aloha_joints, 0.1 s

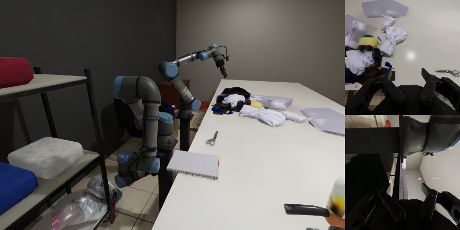R joints -170 -133 -118 -109 131 89, 77 -511 9, 52 86 0, 0 0 100, 88. L joints -46 -53 -111 -84 71 41, 373 359 420, 48 0 -88, -2 -100 -1, 88. Camera 418 -1400 665, -29 89 -35, 95 31 0
[-0.802, -0.932, -1.932, -1.474, 1.236, 0.715, 1.00, -2.970, -2.317, -2.065, -1.900, 2.280, 1.557, 1.00]

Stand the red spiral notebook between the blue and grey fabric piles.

[-0.802, -0.932, -1.932, -1.474, 1.236, 0.715, 1.00, -2.887, -2.309, -2.100, -1.875, 2.365, 1.556, 1.00]
